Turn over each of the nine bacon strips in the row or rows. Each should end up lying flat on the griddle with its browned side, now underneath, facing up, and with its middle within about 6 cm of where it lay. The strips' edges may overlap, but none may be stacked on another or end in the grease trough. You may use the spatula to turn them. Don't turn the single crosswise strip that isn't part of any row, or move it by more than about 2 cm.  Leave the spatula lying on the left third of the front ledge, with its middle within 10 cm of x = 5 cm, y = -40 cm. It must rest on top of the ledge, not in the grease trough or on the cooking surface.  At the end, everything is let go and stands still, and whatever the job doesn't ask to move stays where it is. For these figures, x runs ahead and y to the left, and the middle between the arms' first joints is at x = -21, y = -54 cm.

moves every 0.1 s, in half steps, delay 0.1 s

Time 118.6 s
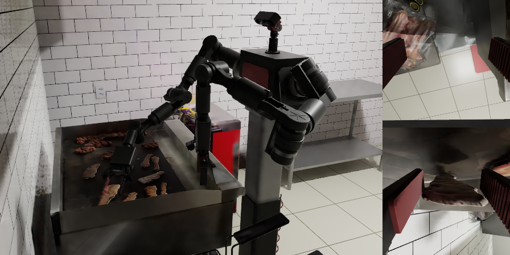C520 R419681560485545412599500483071e489617694 L508646521500600499492501600083e569580477

hold
R497498501
R495498502
hold
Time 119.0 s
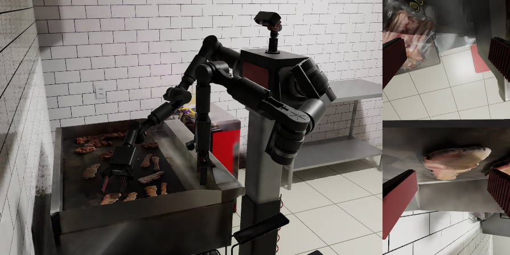C520 R419681560485545412599500483073e488617694 L508646521500600499492501600083e569580477

hold
hold
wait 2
R499482525
R499464551
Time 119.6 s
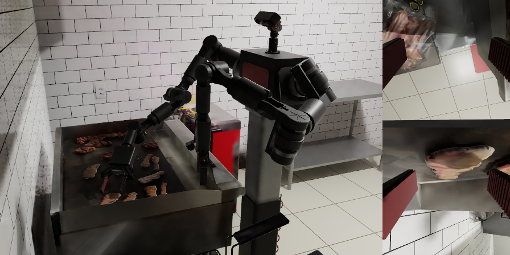C520 R419680561485545412598498483073e489619696 L508646521500600499492501600083e569580477

R495468590504498506500
R493474617504498506500
R489476628504496506496
R489474628
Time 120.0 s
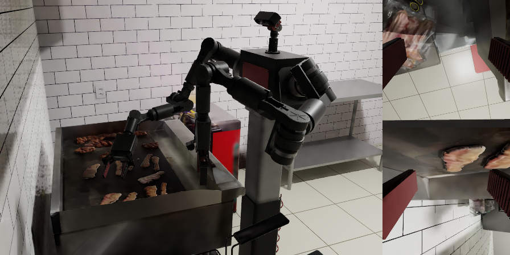C520 R418673580486546412599499484073e491633713 L508646521500600499492501600083e569580477

R488470626502498501495
R490470626
R490470626504500501500
R490472626e506518572
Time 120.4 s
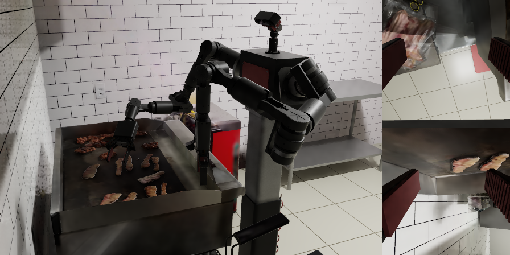C520 R416666606487547413599499485068e491641732 L508646521500600499492501600083e569580477

R488470626502498501495e506514566
R488468626502500501495
R488468626502500501495
R491468624
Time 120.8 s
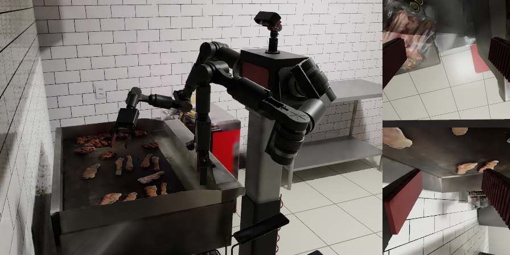C520 R415659632488548413599500486063e491643747 L508646521500600499492501600083e569580477

R491474599502500501500
R493484572
R497492537e498498512
R500498511e499500496
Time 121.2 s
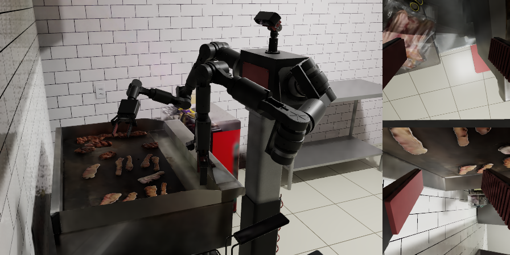C520 R413654650488549414599500486062e490643758 L508646521500600499492501600083e569580477

hold
hold
hold
hold
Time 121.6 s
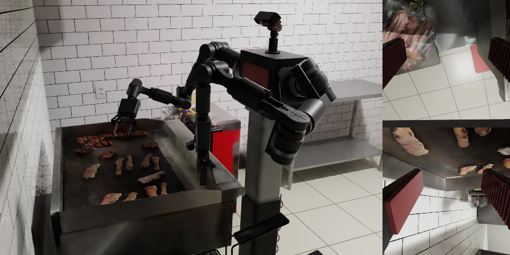C520 R413654651488549414599500486062e491643758 L508646521500600499492501600083e569580477

hold
hold
hold
hold
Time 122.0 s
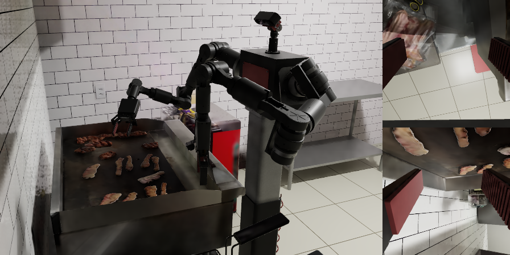C520 R413654651488549414599500486062e491643758 L508646521500600499492501600083e569580477

hold
hold
hold
hold
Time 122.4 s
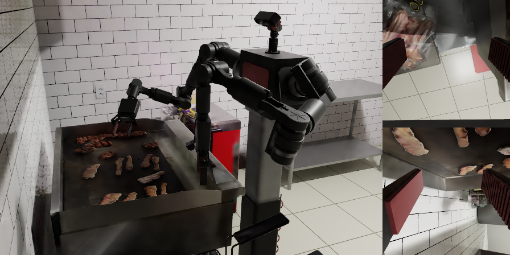C520 R413654651488549414599500486062e491643758 L508646521500600499492501600083e569580477

hold
hold
hold
hold
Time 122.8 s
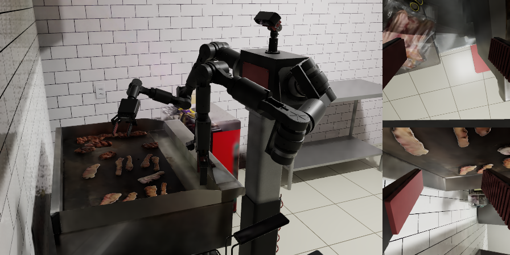C520 R413654651488549414599500486062e491643758 L508646521500600499492501600083e569580477

done
